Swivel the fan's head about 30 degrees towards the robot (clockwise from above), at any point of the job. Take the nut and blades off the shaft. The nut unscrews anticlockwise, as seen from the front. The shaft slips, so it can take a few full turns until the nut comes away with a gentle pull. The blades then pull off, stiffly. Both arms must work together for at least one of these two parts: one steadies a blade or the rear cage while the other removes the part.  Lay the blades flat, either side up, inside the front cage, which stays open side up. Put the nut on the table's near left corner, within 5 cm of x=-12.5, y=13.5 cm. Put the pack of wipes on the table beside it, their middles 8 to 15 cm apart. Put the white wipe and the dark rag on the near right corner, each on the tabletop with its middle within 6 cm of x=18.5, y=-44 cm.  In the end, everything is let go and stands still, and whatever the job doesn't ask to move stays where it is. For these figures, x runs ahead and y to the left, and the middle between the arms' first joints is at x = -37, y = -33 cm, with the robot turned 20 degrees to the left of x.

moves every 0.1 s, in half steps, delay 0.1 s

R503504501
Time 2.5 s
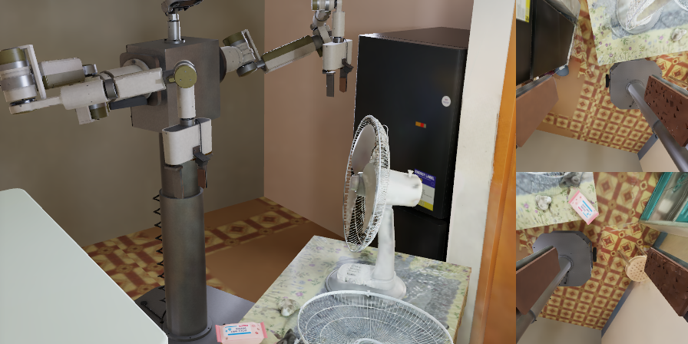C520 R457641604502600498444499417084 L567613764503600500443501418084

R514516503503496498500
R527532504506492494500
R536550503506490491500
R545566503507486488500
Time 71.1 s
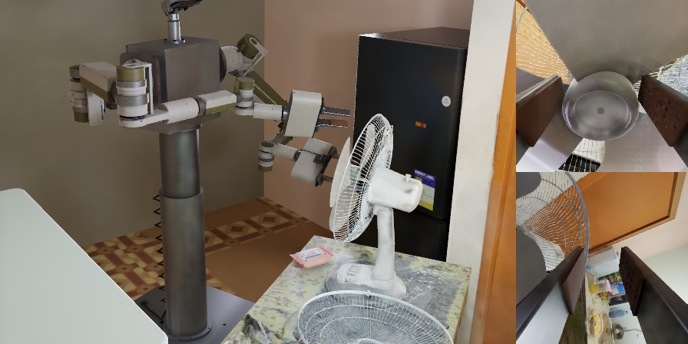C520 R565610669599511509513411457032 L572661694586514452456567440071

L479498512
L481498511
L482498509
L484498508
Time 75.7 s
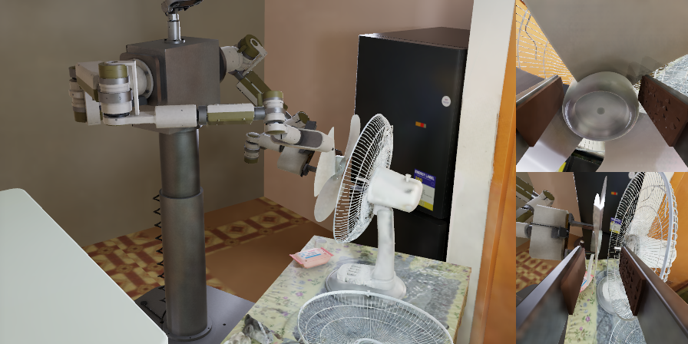C520 R544630659541543580588504453033 L562656700586514452456567440071

R496524498497498517500
R500508500
hold
hold
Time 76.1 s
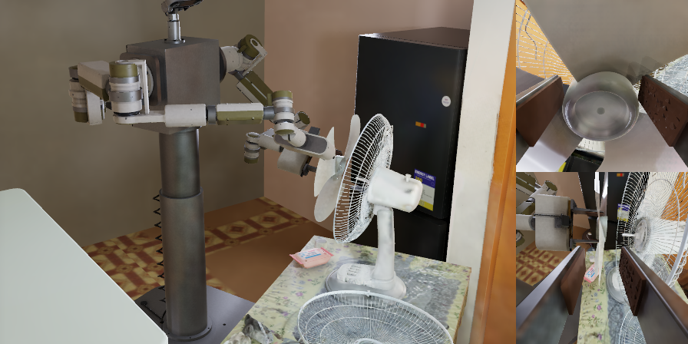C520 R543633659536547580588510454033 L562656700586514452456567440071

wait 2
R512516526
R535548578
R536552589
R514528550
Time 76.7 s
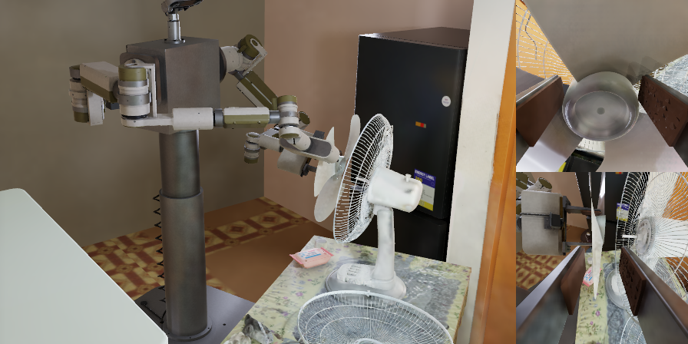C520 R548641671536548580588510454033 L562656700586514452456567440071

R501506512
hold
hold
hold
R500500500500500500467
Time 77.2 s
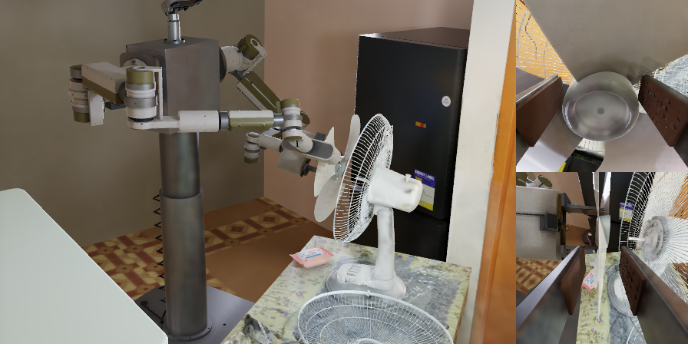C520 R549641672536548580588510454033 L562656700586514452456567440071

R500500500500500500467
R500500500500500500488
R500500500500500500494
R500500500500500500494
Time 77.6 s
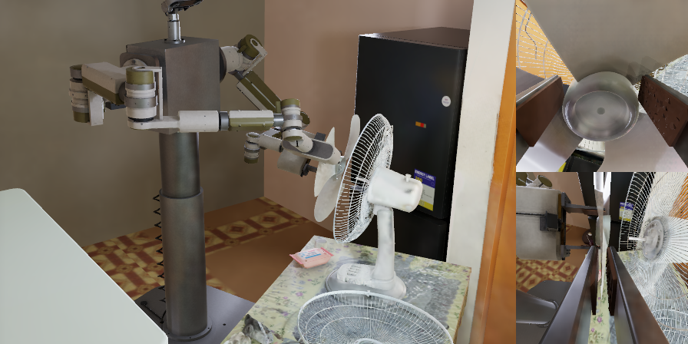C520 R549641672536548580588510454007 L562656700586514452456567440071

R500500500500500500494
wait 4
L500500500500500500514
L499500498500500500513
L500500500500500500505
hold
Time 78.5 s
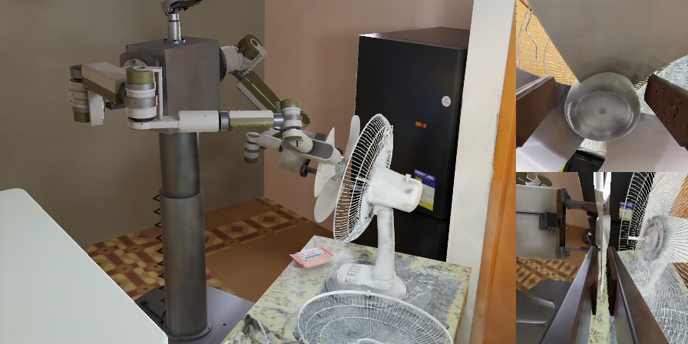C520 R549642672536548580588510454007 L562655700586514452456567440084

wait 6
L473506511
L417512538
L384512563
L409506554
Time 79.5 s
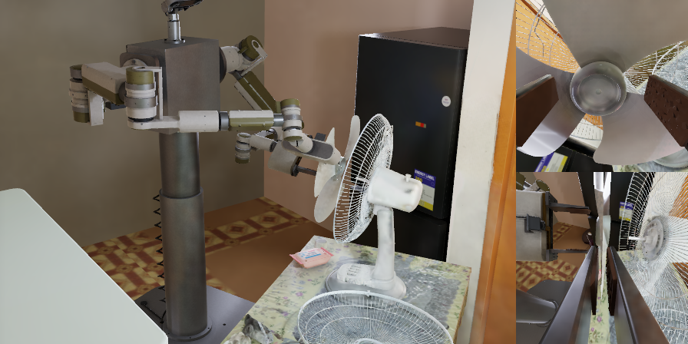C520 R549642672536548580588510454007 L547656707587513452457567440084

L459504525
L492504506
hold
hold
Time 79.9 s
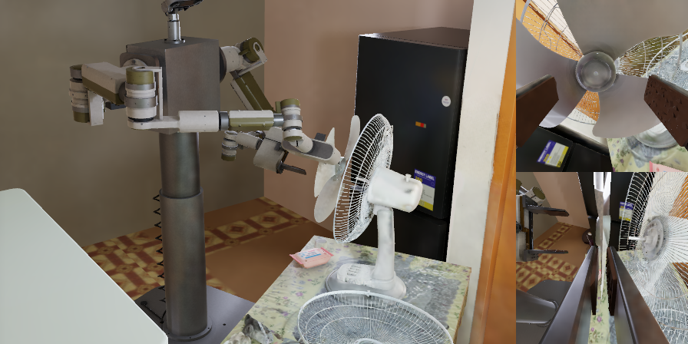C520 R549642672536548580588510454007 L542657711586514452456567440084

hold
R494502492
R479510468504500495494
R455518436506502491494
R431526411508504487494
R414530396508506483494
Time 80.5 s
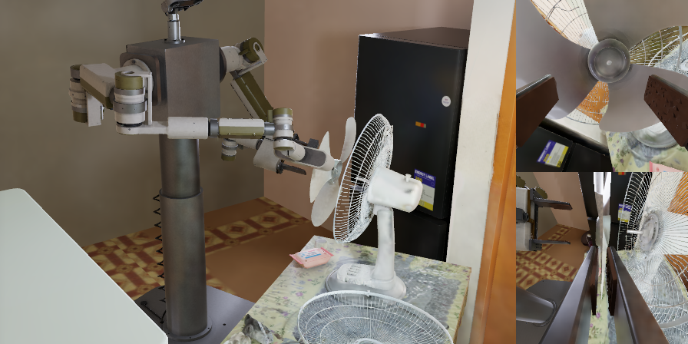C520 R538645657541541582589504454007 L542657711586514452456567440084

R397532389508508480494
R385530389508510480494
R378526396506514479494
R378522411504514481494
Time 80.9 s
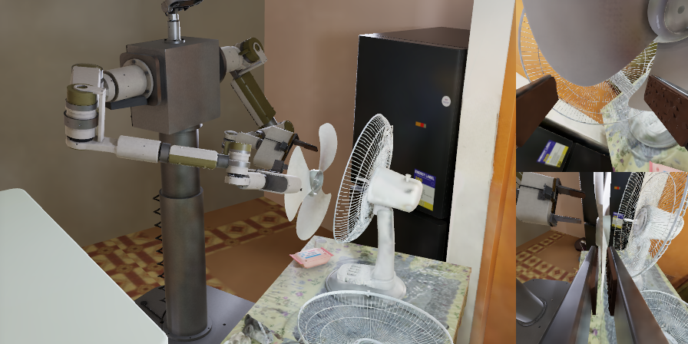C520 R513650636553529580585492447007 L542657711586514452456567440084

R385516425502514482494
R405510441499514484494
R427506455499512491494
R456504474499506496494
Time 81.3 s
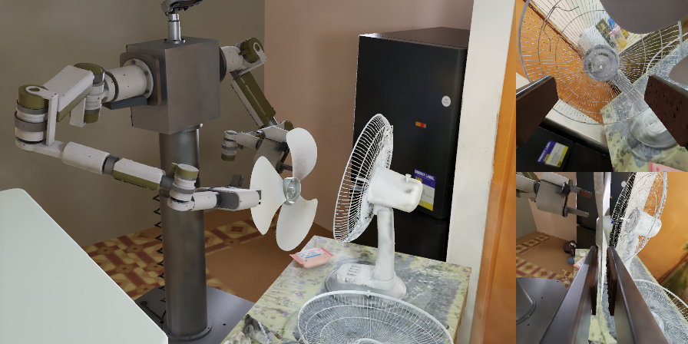C520 R495652625562523575579483441007 L542657711586514452456567440084

R483502489
R496500498
hold
hold
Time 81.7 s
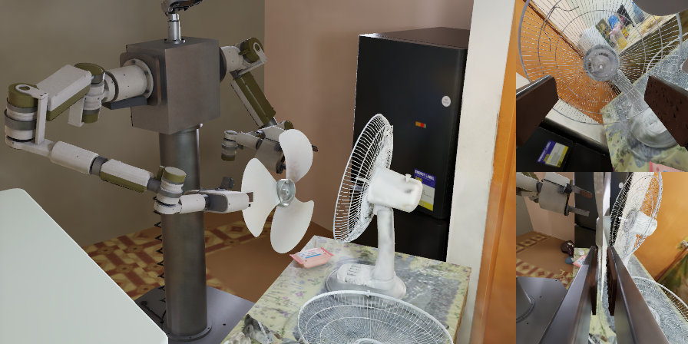C520 R494652625562523575578483440007 L542657711586514452456567440084

hold
R497506499496500498494
R494522499482498491494
R489542495464496486494
R483556492449494478494
R481560486440490471494
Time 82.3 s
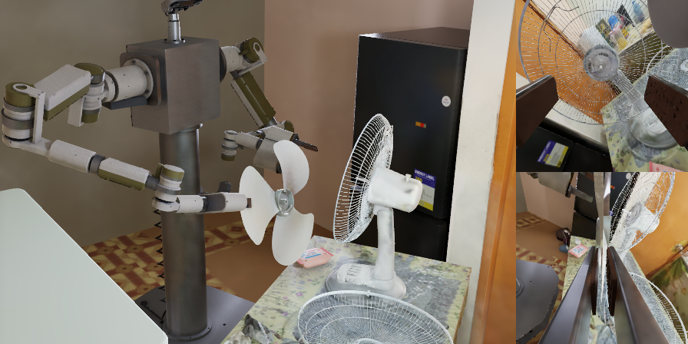C520 R492660624563534570577459450007 L542657711586514452456567440084

R478560481431486469494
R480552477426482465494
R483538475427478462494
R487524477431478465494
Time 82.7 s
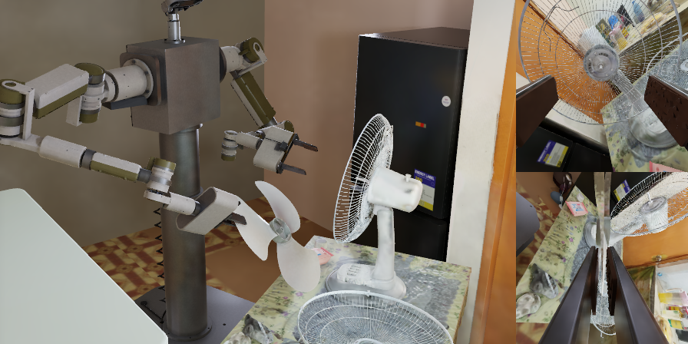C520 R488672618567553552561421500007 L542657711586514452456567440084

R492512481436480468494
R496502483446482473494
R498498489459484479494
R498498494478490488494
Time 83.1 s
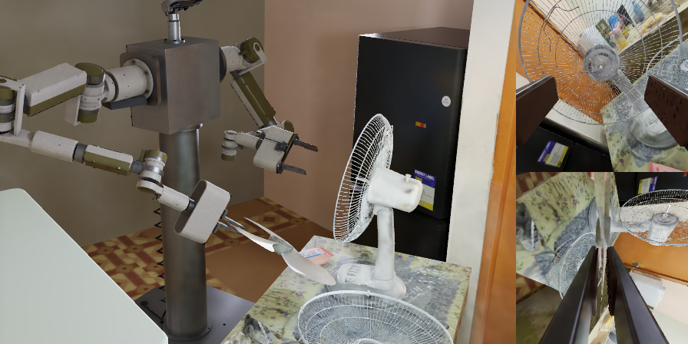C520 R488673615571557541544418537007 L542657711586514452456567440084

R499500498492496496494
hold
hold
hold
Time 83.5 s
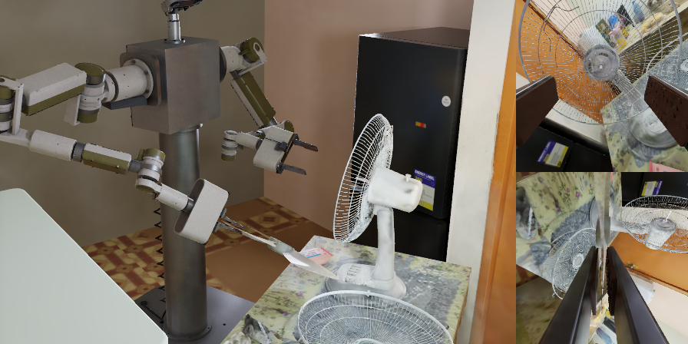C520 R488673615572557540542418539007 L542657711586514452456567440084

hold
R505502497500502500494
R521508491502506499494
R542518484502510496494
R562530481502514492494
R577538478503518491494
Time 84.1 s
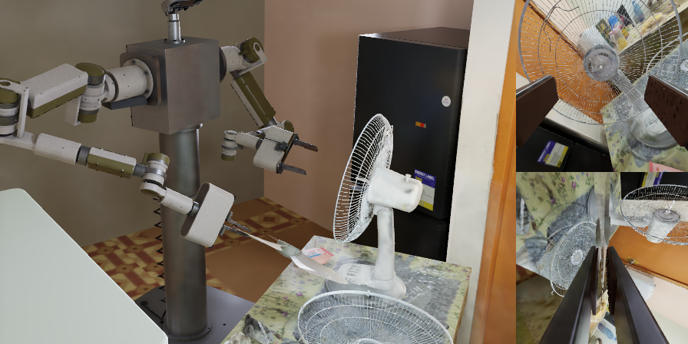C520 R498677611578552534542416534007 L542657711586514452456567440084

R588548477505522489494
R594558475504524488494
R599566479506526487494
R599570487507528486494
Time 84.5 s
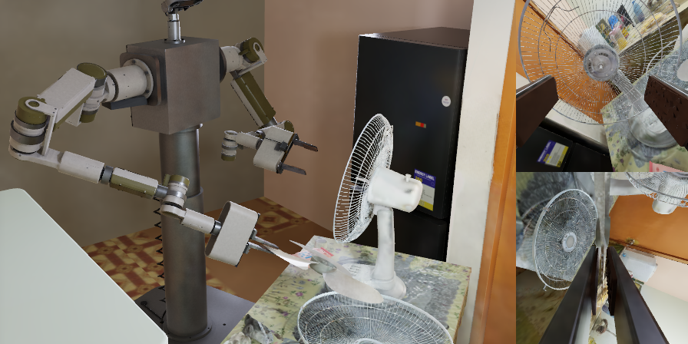C520 R517687604587544520539411524007 L542657711586514452456567440084

R592574497506528487494
R584576504504530485494
R574578513506530484494
R562576521507530486494
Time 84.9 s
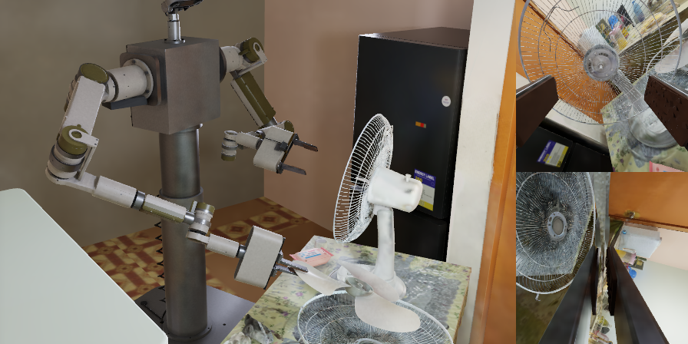C520 R537704602595531497531406511007 L542657711586514452456567440084

R546572529506528487494
R536564536504528488494
R522560536505526489494
R512552540503524491494
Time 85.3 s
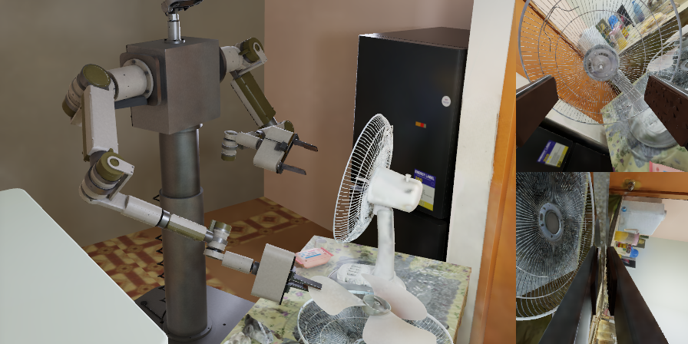C520 R543716607595522476523403503007 L542657711586514452456567440084

R506540537502520492494
R503530534502516492494
R501522531504510495494
R499514517502506499494
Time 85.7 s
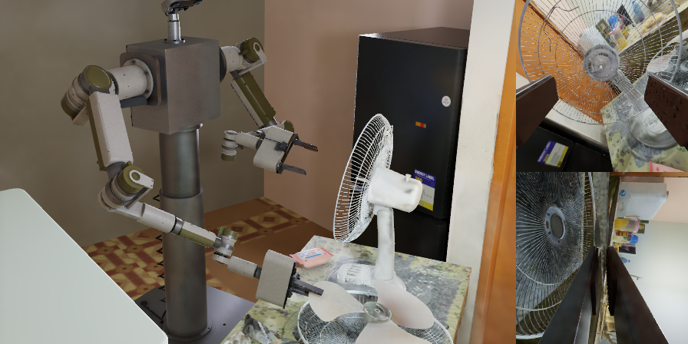C520 R544722612592518466519402499007 L542657711586514452456567440084

R500504507
hold
hold
hold
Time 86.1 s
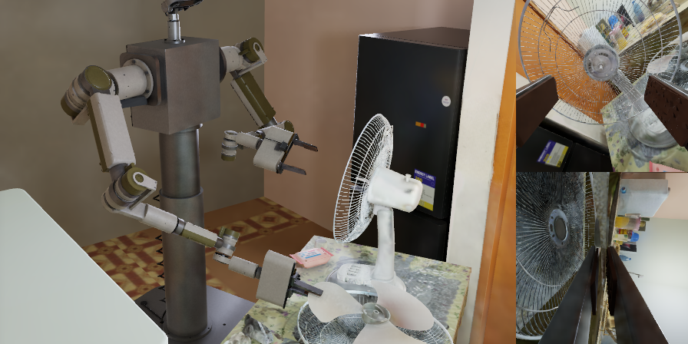C520 R544723612592518465519402499007 L542657711586514452456567440084

hold
R502512499
R502524499
R503528501
R504528502
R501516502
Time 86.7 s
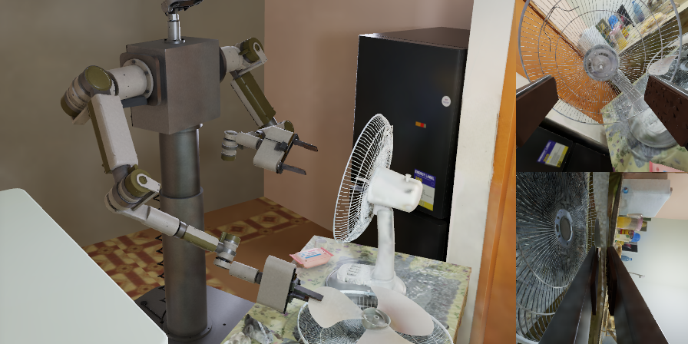C520 R544728612592518465519402499007 L542657711586514452456567440084

R501516502
R502524499
R503528501
R501528502
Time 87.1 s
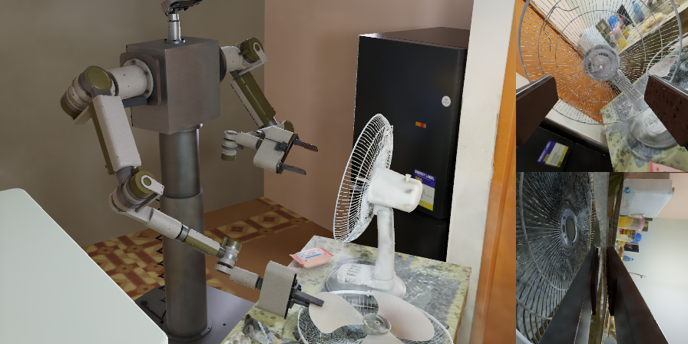C520 R545733612592518465519402499007 L542657711586514452456567440084

R502516503
R502500503502498503514
R503490501503498505508
R501488497506500513511
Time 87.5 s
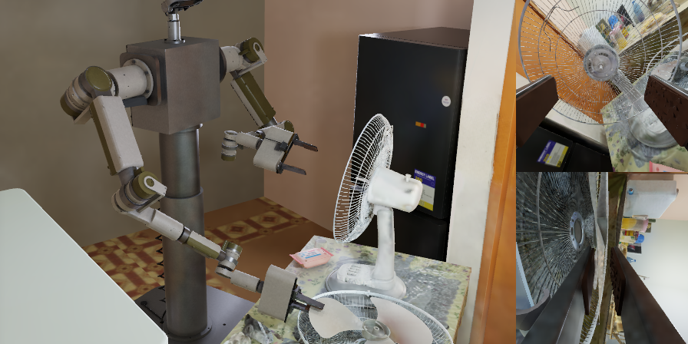C520 R545734612592520466521402498016 L542657711586514452456567440084

R499490498508502519510
R499488496508502523515
R498492497512500528512
R502490496512500528510
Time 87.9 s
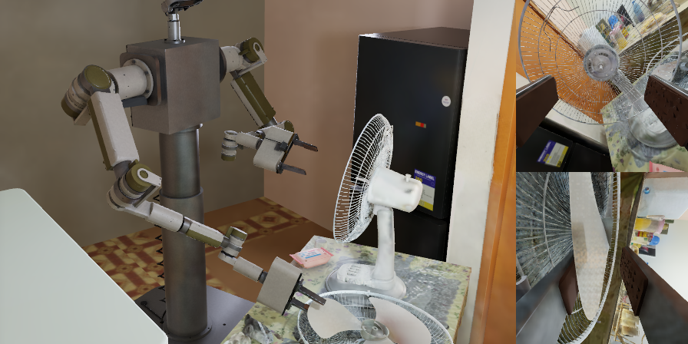C520 R544733612586539468539408492037 L542657711586514452456567440084

R504494495512500528507
R501502497513502527500
R498504497512502528500
R499504498512500528500
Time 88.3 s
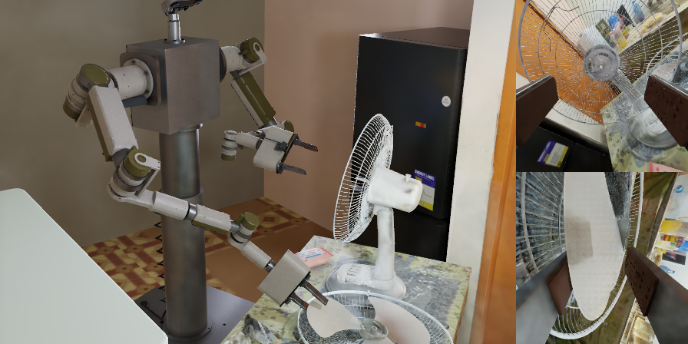C520 R544734613573563473561422484044 L542657711586514452456567440084

R498504501512500528500
R494502502509502525500
R492498503509502521500
R489496505507500514500
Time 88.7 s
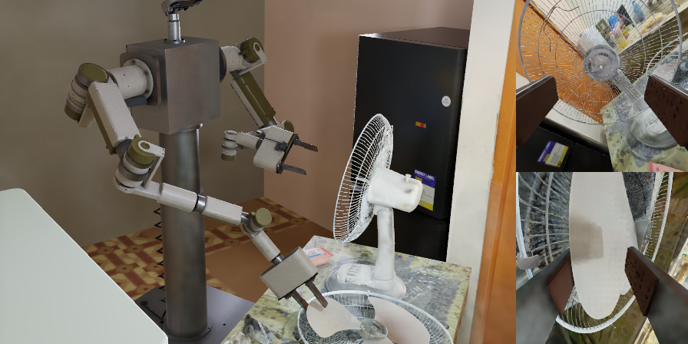C520 R542734613561576477573435479044 L542657711586514452456567440084

R489492505504500509500
R484486506
R483478507
R478470507
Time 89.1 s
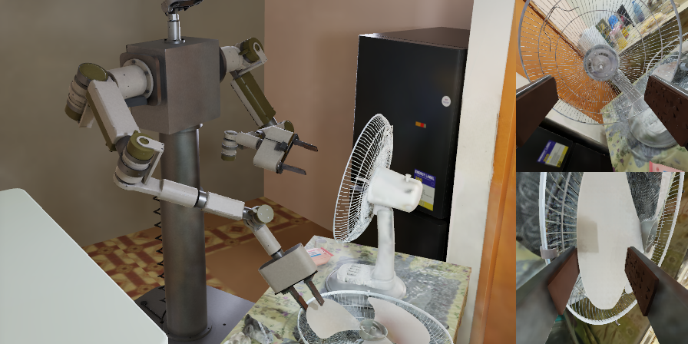C520 R539732614558579478575438478044 L542657711586514452456567440084

R475462509
R461442514
R451424516
R451418521502500499540
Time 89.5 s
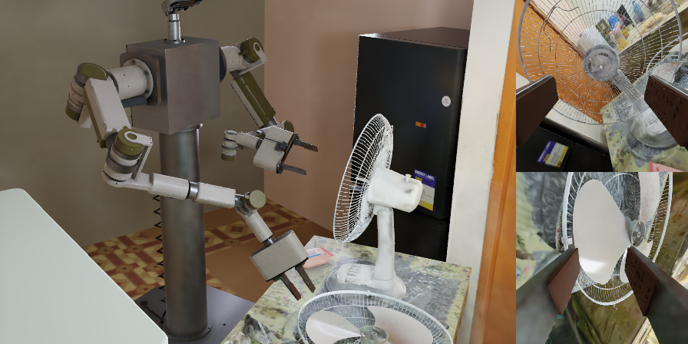C520 R530718618558579478575438478055 L542657711586514452456567440084

R451418516502500499540
R471452507500500500518
R492486498
R500500500
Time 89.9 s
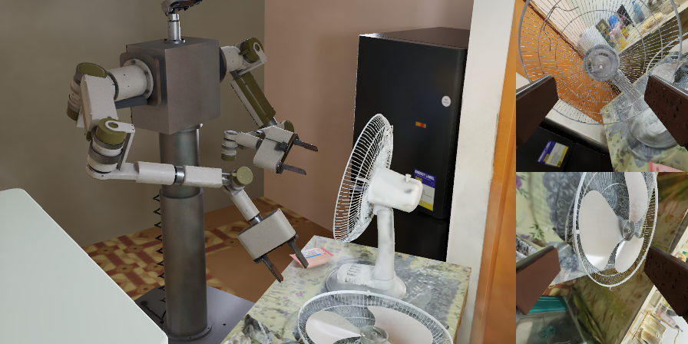C520 R525709620558579478575438478083 L542657711586514452456567440084

hold
hold
hold
hold
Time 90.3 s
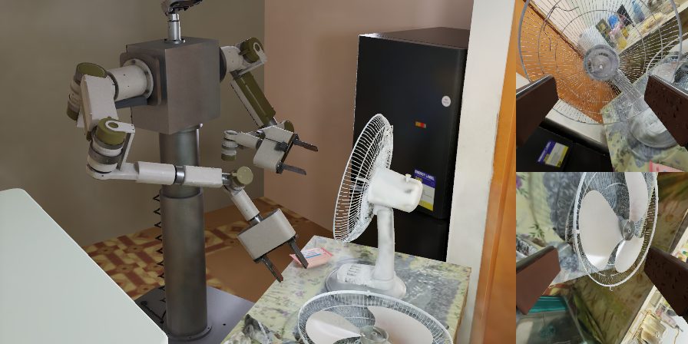C520 R525709620558579478575438478083 L542657711586514452456567440084

hold
hold
hold
hold
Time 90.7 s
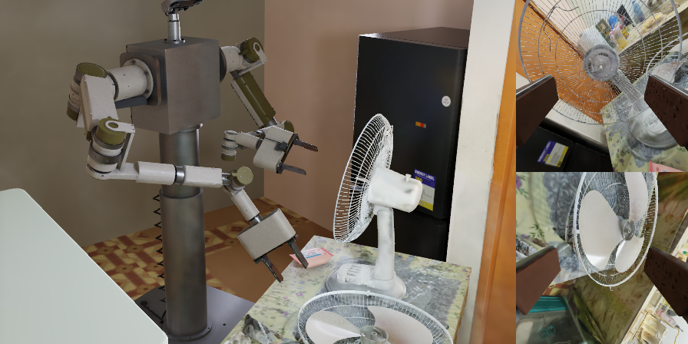C520 R525709620558579478575438478083 L542657711586514452456567440084

hold
hold
hold
hold
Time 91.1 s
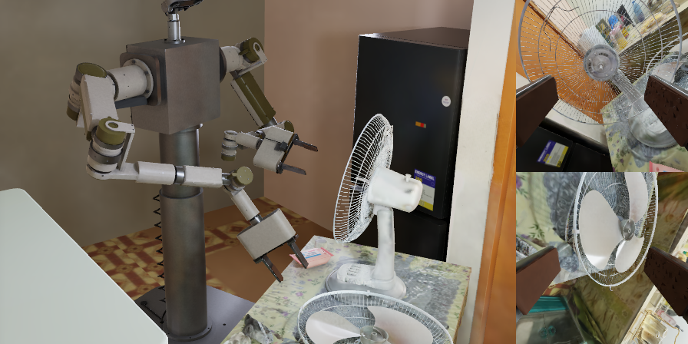C520 R525709620558579478575438478083 L542657711586514452456567440084

done
